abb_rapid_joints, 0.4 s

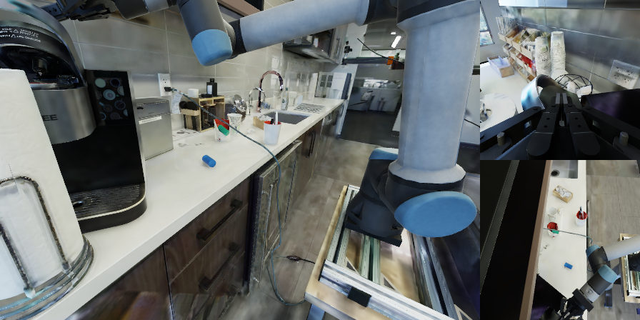R joints -161 -75 91 -173 -64 -10, 611 463 415, 65 68 -35, 72 -69 0, 1. Camera 108 650 334, 46 -79 -40, -85 -52 5
MoveAbsJ [-161.2,-75.5,90.8,-172.6,-64.3,-10.3], vmax, fine, tool0;
g_MoveTo 1.4;

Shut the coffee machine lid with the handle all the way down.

MoveAbsJ [-156.7,-76.2,97.3,-179.4,-68.3,-8.4], vmax, fine, tool0;
g_MoveTo 0.3;
